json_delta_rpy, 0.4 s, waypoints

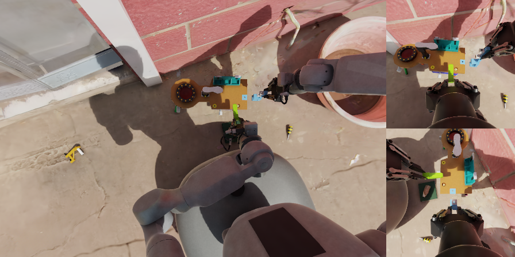R 405 -238 174, 9 25 -97, 94 -33 0, 13. L 345 -100 175, 47 -10 -88, -22 -98 0, 17. Camera 312 99 1142, 5 -2 -100, -32 -95 0

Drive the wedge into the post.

{"right": {"position": {"x": 0.0, "y": 0.0, "z": 0.1}, "rotation": {"roll": 0.0, "pitch": 0.0, "yaw": 0.1}, "grip": 0.00}, "left": {"position": {"x": -11.9, "y": -34.6, "z": -9.6}, "rotation": {"roll": 0.2, "pitch": -0.3, "yaw": -4.2}, "grip": 0.00}}
